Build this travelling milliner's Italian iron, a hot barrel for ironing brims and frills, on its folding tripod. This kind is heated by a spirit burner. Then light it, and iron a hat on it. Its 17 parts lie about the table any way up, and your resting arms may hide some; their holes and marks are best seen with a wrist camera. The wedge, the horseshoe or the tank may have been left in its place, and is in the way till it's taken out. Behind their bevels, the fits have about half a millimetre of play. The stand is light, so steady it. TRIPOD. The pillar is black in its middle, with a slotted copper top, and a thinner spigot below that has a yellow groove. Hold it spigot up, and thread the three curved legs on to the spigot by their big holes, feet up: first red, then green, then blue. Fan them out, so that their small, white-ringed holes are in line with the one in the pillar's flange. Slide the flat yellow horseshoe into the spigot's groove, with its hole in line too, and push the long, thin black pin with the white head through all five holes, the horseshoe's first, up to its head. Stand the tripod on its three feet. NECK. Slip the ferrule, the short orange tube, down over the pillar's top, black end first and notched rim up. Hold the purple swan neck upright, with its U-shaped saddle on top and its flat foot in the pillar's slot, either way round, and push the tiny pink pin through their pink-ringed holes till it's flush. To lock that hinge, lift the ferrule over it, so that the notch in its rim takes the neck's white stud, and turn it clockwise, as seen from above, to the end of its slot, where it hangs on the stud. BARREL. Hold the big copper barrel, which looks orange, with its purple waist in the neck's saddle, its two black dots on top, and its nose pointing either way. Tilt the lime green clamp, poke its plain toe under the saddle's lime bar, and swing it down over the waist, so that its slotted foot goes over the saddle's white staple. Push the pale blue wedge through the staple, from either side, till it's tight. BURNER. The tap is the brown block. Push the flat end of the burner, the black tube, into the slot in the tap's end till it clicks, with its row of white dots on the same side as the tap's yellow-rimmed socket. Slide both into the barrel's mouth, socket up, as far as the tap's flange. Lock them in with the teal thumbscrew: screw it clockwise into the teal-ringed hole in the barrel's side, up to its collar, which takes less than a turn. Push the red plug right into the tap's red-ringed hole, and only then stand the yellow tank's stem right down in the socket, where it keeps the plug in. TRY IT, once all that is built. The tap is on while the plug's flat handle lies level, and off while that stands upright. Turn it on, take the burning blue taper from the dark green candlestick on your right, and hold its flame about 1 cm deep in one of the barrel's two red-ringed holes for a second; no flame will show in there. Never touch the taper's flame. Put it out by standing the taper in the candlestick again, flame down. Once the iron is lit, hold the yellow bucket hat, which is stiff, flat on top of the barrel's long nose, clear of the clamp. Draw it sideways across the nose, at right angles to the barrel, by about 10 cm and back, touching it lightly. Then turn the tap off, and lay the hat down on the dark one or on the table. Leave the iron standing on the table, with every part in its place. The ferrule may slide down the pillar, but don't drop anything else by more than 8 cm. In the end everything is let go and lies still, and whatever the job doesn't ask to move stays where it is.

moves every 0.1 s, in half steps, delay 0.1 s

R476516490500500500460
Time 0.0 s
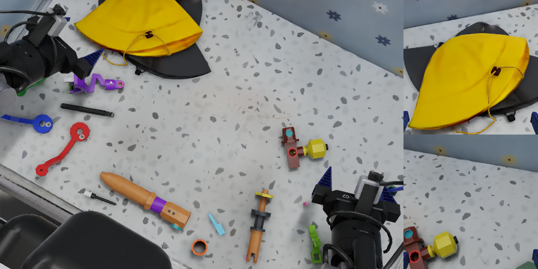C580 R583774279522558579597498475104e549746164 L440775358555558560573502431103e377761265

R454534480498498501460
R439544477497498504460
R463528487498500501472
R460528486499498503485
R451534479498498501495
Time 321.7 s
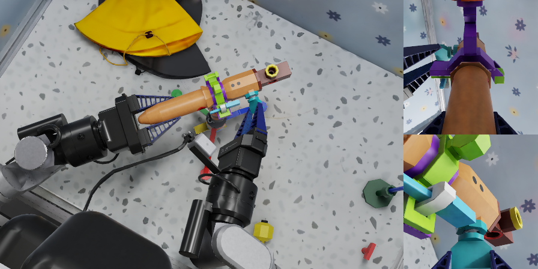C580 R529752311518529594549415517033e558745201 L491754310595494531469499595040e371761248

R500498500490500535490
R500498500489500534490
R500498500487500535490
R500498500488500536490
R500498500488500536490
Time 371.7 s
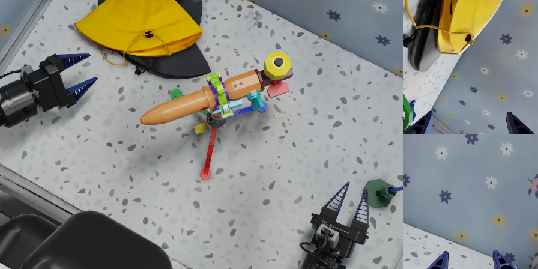C580 R589788273538485591583462460039e523762164 L439797347575535556489423563063e365757248

R540532468504514528500 L474542544519496521500
R532526475503510521500 L479534537513496515500
R531528473501510522500 L479530537513496515500
R540532468502514529500 L473540545517494522500
R529526474502510520500 L478532538513494515500
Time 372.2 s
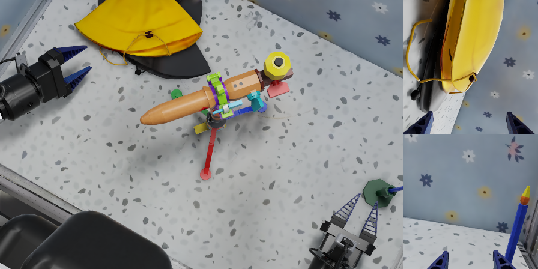C580 R599796266551493586585485449039e523762163 L433807358565539565504413549063e370760252

R528524477502510520500 L480530534512496514500
R534526474502510524500 L478532538514496517500
R532524475502510520500 L478530538513496515500
R518516483500506512500 L487518521508496509500
R504506495 L489514518504496507500
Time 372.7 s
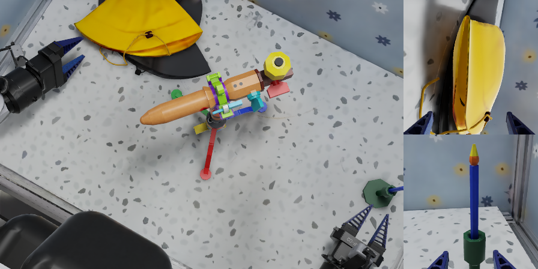C580 R605801261557500582582499443039e523761163 L428813365559539571514409539063e375762256

L491516517507498508500
L491516517507498508500
L490514515506498506500
L492510514506498506500
L494510510
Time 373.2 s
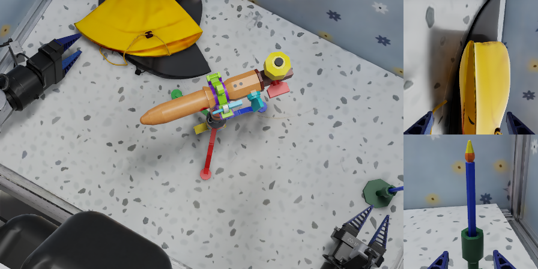C580 R605802260558501582582500442039e524761163 L426817369555539574519408534063e378764258

L494508510502498503500
L494506510503498505500
L494508510505498504500
L497506506e515506503
L497504504
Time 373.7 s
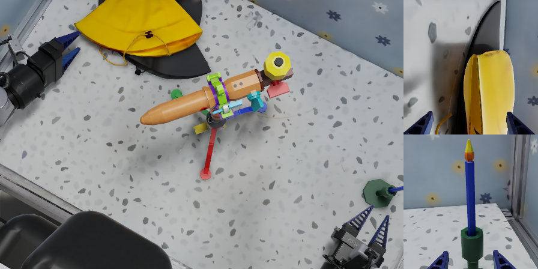C580 R605802260558501582582500442039e524761163 L425819371553539575522408532063e380765259

hold
hold
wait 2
R516500521501500497500
R528500537
R526496543
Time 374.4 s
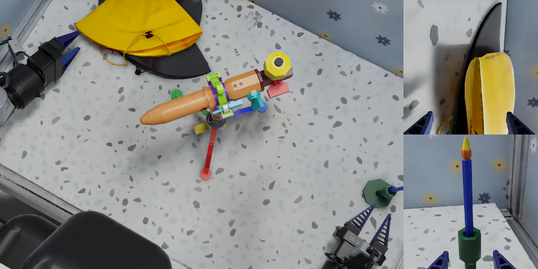C580 R608802264558500581581500442039e525762165 L425819371553539576522408532063e381765260

R514500524502500499500
R511500519
R512502521
R511500524
R510500517
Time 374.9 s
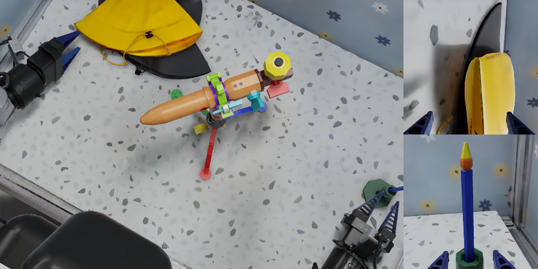C580 R612802269558499581581500442039e529763172 L425819371553539576522408532063e381765260

R506498515
R506500515
R506500515
R508500514
R507500512
